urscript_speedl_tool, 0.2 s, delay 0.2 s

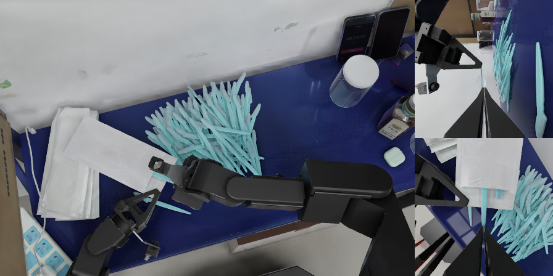R -49 1116 212, -31 94 12, 37 1 93, 3. L -115 1133 194, 72 0 70, 0 100 0, 1. Camera 1221, 0 96 28, 100 0 0

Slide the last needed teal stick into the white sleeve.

speedl(in_tool([0.027, -0.001, 0.009, 0.01, 0.00, -0.01]), a=5) # right
rq_move(255) # right
speedl(in_tool([0.000, 0.000, 0.000, 0.00, 0.00, 0.00]), a=5) # left
rq_move(255) # left
